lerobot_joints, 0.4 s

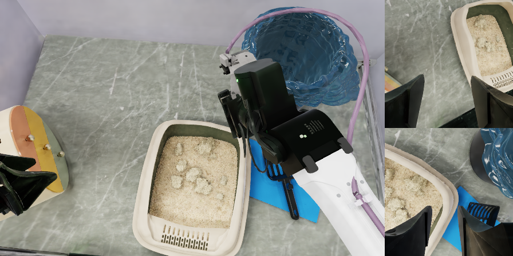R joints 31 102 100 -50 8 0, 388 -94 230, 59 20 -78, 45 -89 11, 35. L joints 24 55 73 -65 46 20, 227 281 308, 73 -47 -50, -38 -88 27, 59. Camera 156 -5 770, 34 3 -94, 8 -100 0
{"right_j1.pos": 31.4, "right_j2.pos": 101.8, "right_j3.pos": 100.4, "right_j4.pos": -50.4, "right_j5.pos": 7.6, "right_j6.pos": -0.2, "right_grip.pos": 41, "left_j1.pos": 23.9, "left_j2.pos": 55.3, "left_j3.pos": 72.8, "left_j4.pos": -64.6, "left_j5.pos": 46.0, "left_j6.pos": 20.4, "left_grip.pos": 69}

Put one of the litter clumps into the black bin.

{"right_j1.pos": 35.3, "right_j2.pos": 103.1, "right_j3.pos": 90.1, "right_j4.pos": -42.4, "right_j5.pos": 6.3, "right_j6.pos": -4.9, "right_grip.pos": 42, "left_j1.pos": 23.9, "left_j2.pos": 55.3, "left_j3.pos": 72.8, "left_j4.pos": -64.6, "left_j5.pos": 46.0, "left_j6.pos": 20.4, "left_grip.pos": 70}
